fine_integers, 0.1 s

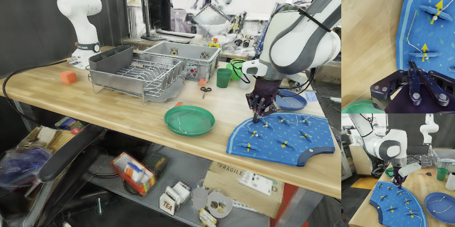R 551 -11 27, -1 0 -100, -100 -1 1, 1. Camera 179 524 414, 75 -38 -54, -44 -90 2
55124,-1125,2707,22351,-22036,-102,72

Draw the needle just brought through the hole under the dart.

55118,-1124,2703,22351,-22036,-103,1578
